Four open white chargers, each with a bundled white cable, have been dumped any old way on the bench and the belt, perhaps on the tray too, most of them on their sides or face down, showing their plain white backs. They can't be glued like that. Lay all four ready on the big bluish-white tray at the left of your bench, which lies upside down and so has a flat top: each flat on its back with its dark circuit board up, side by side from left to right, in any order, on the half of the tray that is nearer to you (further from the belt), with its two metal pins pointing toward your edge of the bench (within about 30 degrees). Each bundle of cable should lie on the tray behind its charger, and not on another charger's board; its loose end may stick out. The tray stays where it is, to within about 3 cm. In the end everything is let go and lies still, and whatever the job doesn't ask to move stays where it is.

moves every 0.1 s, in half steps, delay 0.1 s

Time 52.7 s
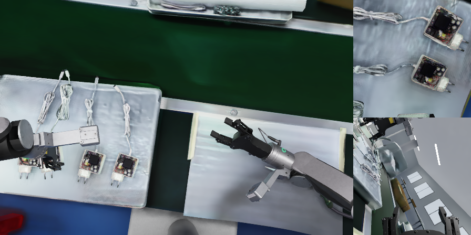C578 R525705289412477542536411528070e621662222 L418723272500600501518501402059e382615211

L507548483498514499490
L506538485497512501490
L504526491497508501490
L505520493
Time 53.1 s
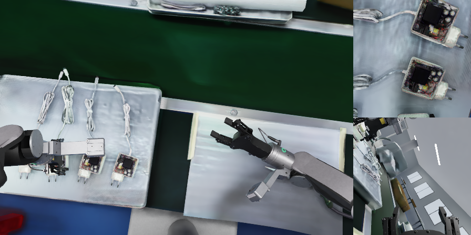C578 R525705289412477542536411528070e621662222 L419731270500600501509501400059e381619214

L502512496500502500514
L500506496500502500512
L500502496500500500510
L500502496
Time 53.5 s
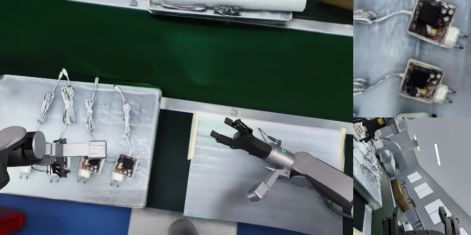C578 R525705289412477542536411528070e621662222 L419733270500600501507501400068e381620214

L502502496
hold
L501488498
L501474498
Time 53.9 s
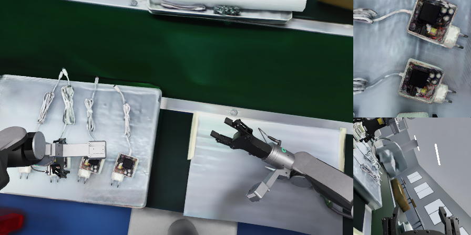C578 R525705289412477542536411528070e621662222 L419733269500600500507500400069e381618213

L498444504
L500420506
L501406520
L501404530
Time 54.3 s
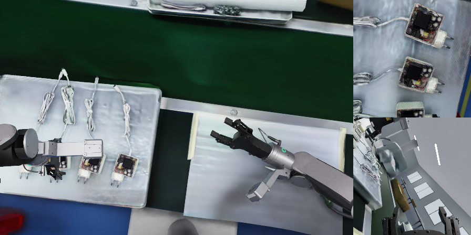C578 R525705289412477542536411528070e621662222 L419722268500600499508499400069e382613210

L502418538
L502432538
L502456527
L501474520
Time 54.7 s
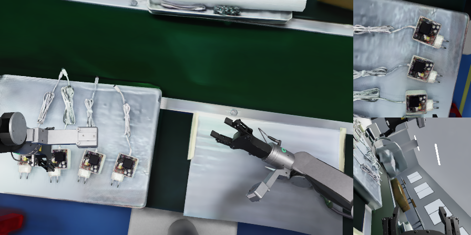C578 R525705289412477542536411528070e621662222 L420707274500600499507499400069e383610208

L501488509
L500494506
L500498504
hold
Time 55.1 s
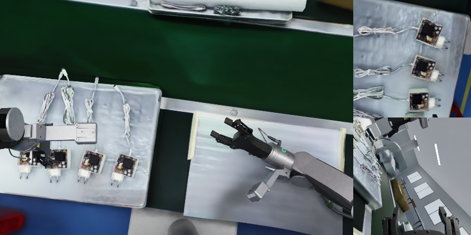C578 R525705289412477542536411528070e621662222 L420705275500600500507500400069e383610208

hold
hold
hold
hold
hold
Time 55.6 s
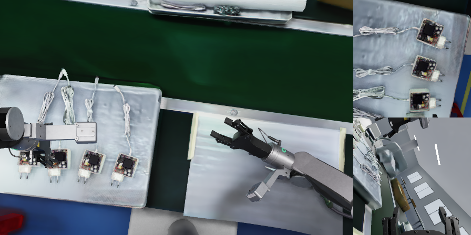C578 R525705289412477542536411528070e621662222 L420705275500600500507500400069e383610208

hold
hold
hold
hold
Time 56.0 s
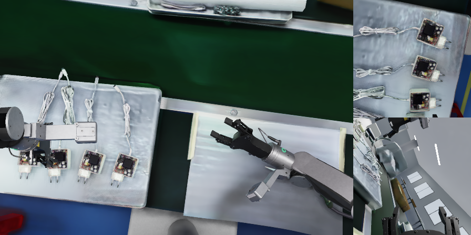C578 R525705289412477542536411528070e621662222 L420705275500600500507500400069e383610208

hold
hold
hold
hold
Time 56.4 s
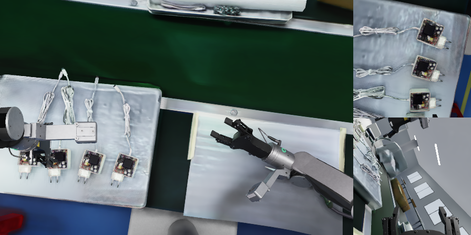C578 R525705289412477542536411528070e621662222 L420705275500600500507500400069e383610208

done
